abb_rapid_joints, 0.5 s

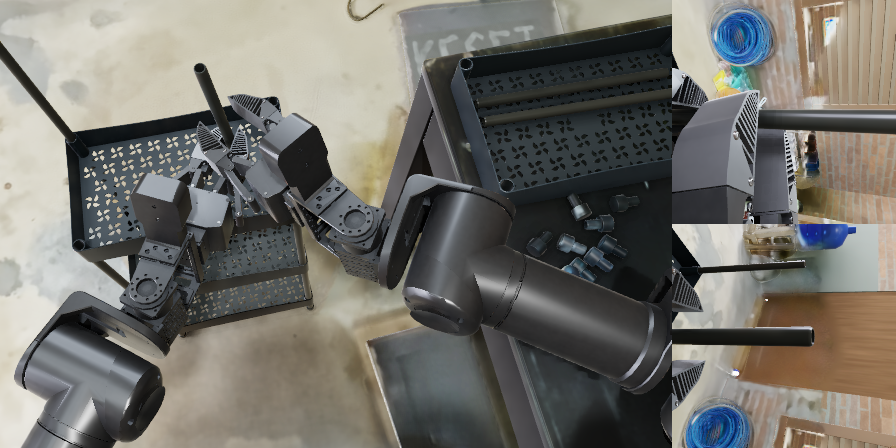R joints -35 -29 60 -108 -42 21 -23, 524 80 833, 77 59 -23, 61 -79 5, 40. L joints -2 26 -28 -108 23 15 12, 533 80 768, 91 -36 -21, -37 -93 0, 12. Camera 147 -4 1467, 35 -4 -94, -12 -99 0
T_ROB_R: MoveAbsJ [-34.5,-28.7,60.2,-107.6,-42.5,20.7,-23.2], vmax, fine, tool0;
T_ROB_R: g_MoveTo 40.0;
T_ROB_L: MoveAbsJ [-2.3,26.2,-28.4,-108.3,23.2,15.4,11.6], vmax, fine, tool0;
T_ROB_L: g_MoveTo 12.3;

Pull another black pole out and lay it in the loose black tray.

T_ROB_R: MoveAbsJ [-35.0,-27.9,60.3,-106.5,-42.4,20.8,-23.0], vmax, fine, tool0;
T_ROB_R: g_MoveTo 0.0;
T_ROB_L: MoveAbsJ [-2.3,26.2,-28.3,-108.3,23.2,15.4,11.7], vmax, fine, tool0;
T_ROB_L: g_MoveTo 42.0;
